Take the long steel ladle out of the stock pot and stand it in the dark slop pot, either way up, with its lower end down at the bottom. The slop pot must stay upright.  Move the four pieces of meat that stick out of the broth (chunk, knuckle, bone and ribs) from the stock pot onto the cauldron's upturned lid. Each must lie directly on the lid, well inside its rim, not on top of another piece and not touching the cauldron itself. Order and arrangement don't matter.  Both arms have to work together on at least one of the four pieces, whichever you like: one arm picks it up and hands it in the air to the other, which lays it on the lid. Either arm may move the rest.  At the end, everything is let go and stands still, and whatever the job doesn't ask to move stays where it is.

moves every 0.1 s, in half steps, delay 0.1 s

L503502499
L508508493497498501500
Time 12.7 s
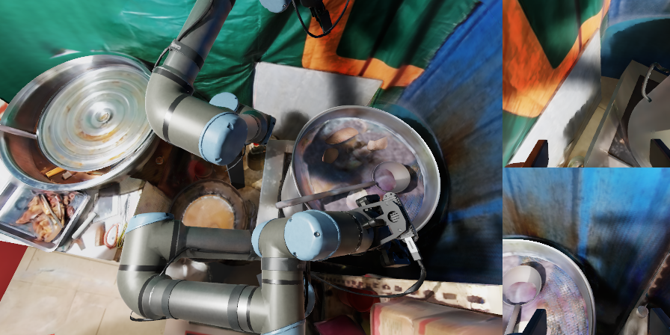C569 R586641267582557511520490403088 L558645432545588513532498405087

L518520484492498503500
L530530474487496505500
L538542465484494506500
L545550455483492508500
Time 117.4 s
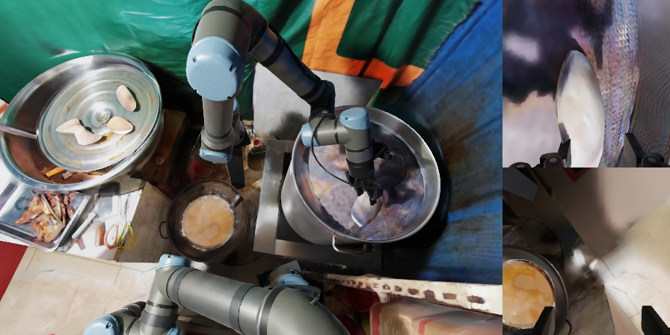C569 R421728214500600500430500429076 L599704298536574444540433438049

L511496485
L511498485
L511502485
L510504483
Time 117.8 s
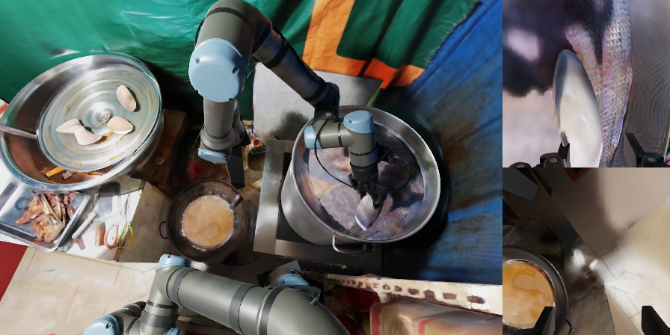C569 R421728214500600500430500429076 L601703295536574444540433438049

L509504485
L509502486
L508502488
L507502490
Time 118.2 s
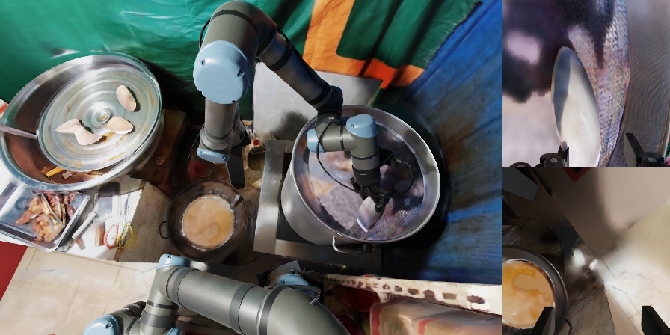C569 R421728214500600500430500429076 L603704293536574444540433438049

L507504490
L507504490
L506504492
L506502492
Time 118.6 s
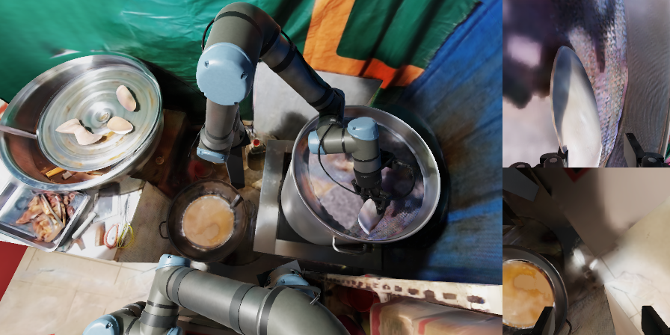C569 R421728214500600500430500429076 L604705291536574444540433438049

L505502494
L505502494
L504502495
L505502494
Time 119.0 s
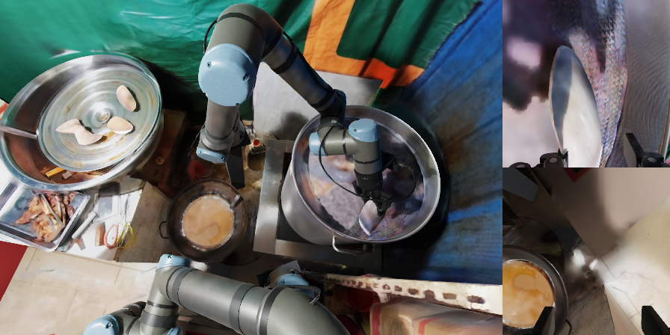C569 R421728214500600500430500429076 L605705290536574444540433438049

L503502493
L503502495
L502502496
L504502497
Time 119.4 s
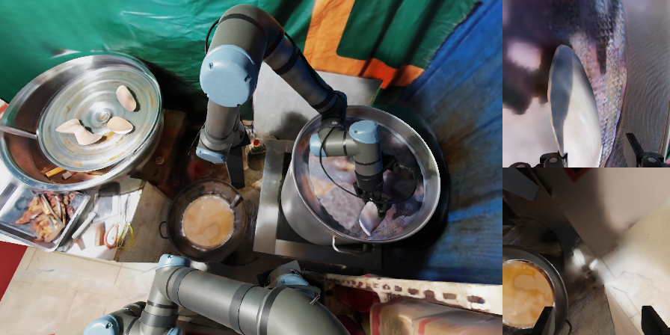C569 R421728214500600500430500429076 L605706289536574444540433438049

L504502495
L504502495
L504502495
L504502495
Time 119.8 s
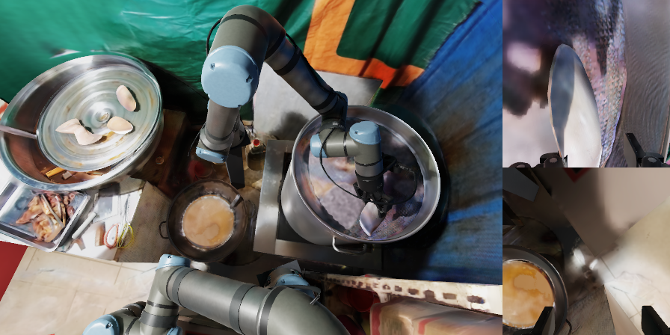C569 R421728214500600500430500429076 L605706289536574444540433438049

L504502495
L503502495
hold
hold
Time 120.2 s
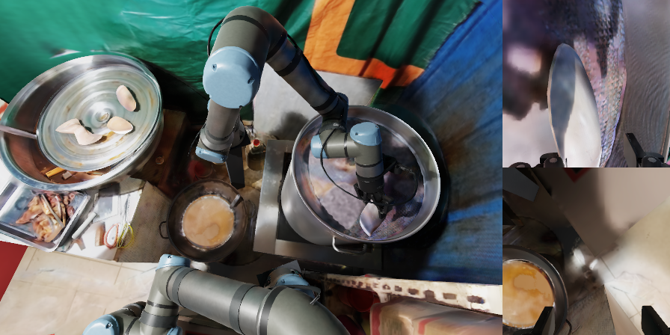C569 R421728214500600500430500429076 L606707288536574444540433438049

L501500498500500500460
L502500501500500500460
L500500500500500500460
L500500500500500500468
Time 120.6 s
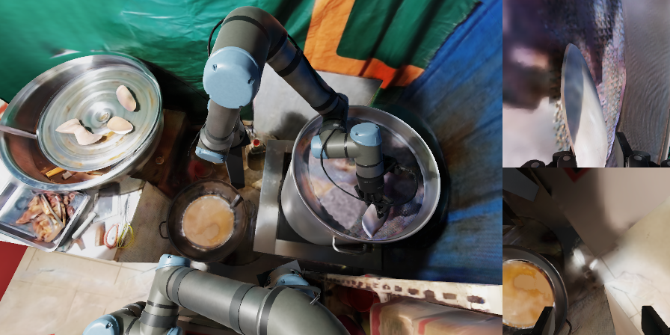C569 R421728214500600500430500429076 L606707288536574444540433438026

L500500500500500500481
L500500500500500500487
L500500500500500500488
L500500500500500500488
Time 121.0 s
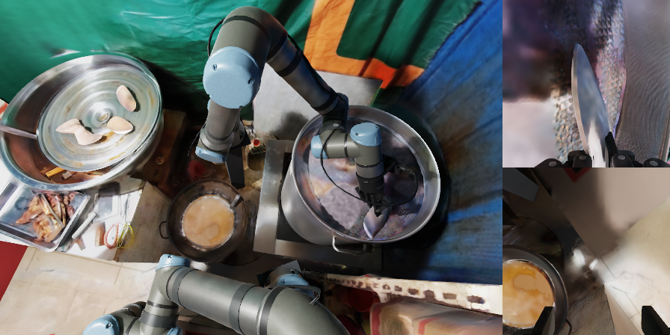C569 R421728214500600500430500429076 L606707288536574444540433438012

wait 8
L494470508
L487438518
L469402523500504500490
L457392522500508500490
L433394511500514500490
